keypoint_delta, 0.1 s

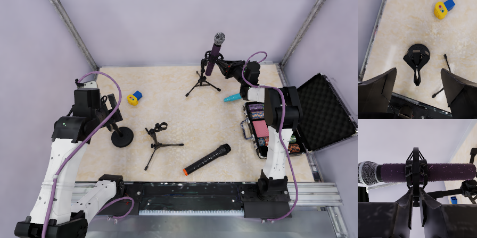R 182 685 709, -50 5 86, -19 97 -16, 9. L -309 614 352, -24 71 67, 94 0 34, 88. Camera 862, -3 87 49, 100 4 0

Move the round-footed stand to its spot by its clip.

R500500500498509498502491502 L495511510497498499505499503
